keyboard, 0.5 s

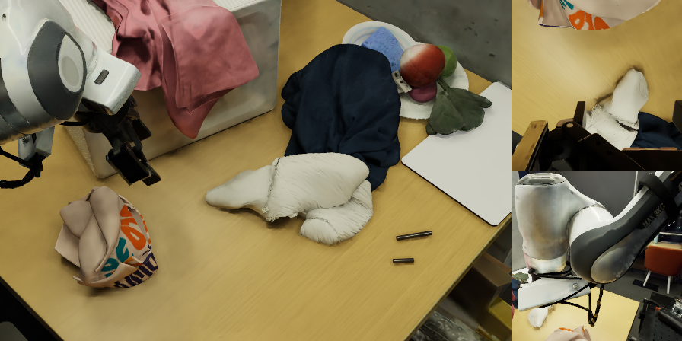R -153 763 664, 37 92 8, -23 0 97, 83. Camera 947, 0 76 64, 100 0 0

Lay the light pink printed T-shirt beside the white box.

> d41 f37 w27 e2 l2 z5
